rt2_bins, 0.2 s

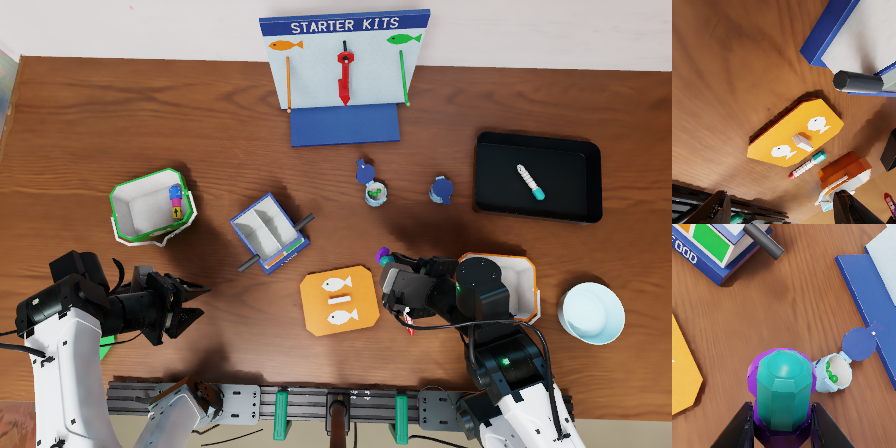R 255 -92 178, 55 60 -58, 83 -29 48, 20. L 186 249 147, 22 -59 -78, 84 -29 45, 42. Camera 145 6 874, 25 1 -97, 3 -100 0

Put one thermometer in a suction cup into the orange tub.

0 128 127 128 128 130 126 255 127 131 127 130 131 130 143
